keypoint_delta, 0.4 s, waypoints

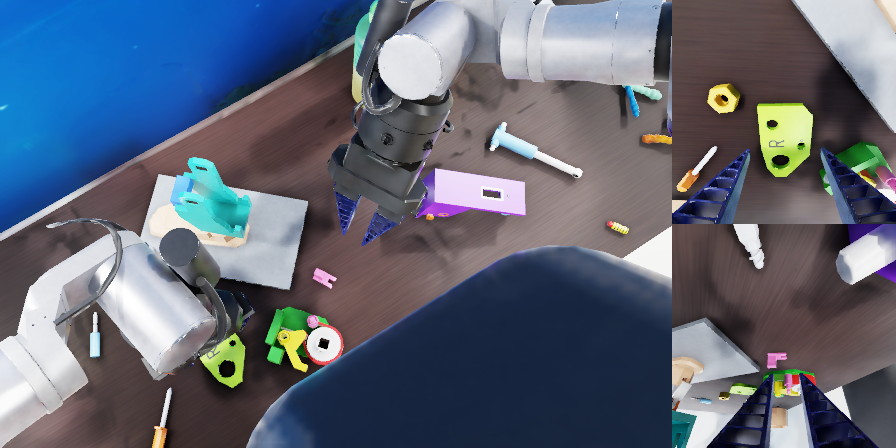R 27 809 235, -23 89 -38, 88 2 -48, 28. L -159 844 95, 2 100 1, 81 -2 59, 73. Camera 878, 0 96 29, 100 0 0

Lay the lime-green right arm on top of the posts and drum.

R500500500496500502504500498 L502516499503501501495500496
